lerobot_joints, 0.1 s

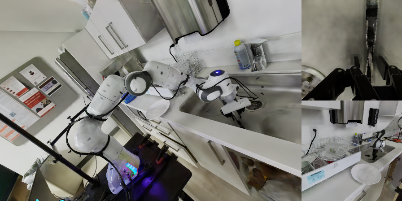R joints -15 68 -9 -80 17 147 -80, 636 -264 -133, 0 1 -100, -72 69 0, 35. Camera 82 -744 615, 31 85 -43, 66 -51 -55
{"j1.pos": -14.8, "j2.pos": 67.8, "j3.pos": -8.8, "j4.pos": -79.7, "j5.pos": 17.1, "j6.pos": 146.8, "j7.pos": -79.9, "grip.pos": 40}

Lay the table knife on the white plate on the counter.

{"j1.pos": -14.4, "j2.pos": 67.6, "j3.pos": -9.1, "j4.pos": -80.4, "j5.pos": 16.9, "j6.pos": 147.1, "j7.pos": -79.6, "grip.pos": 0}
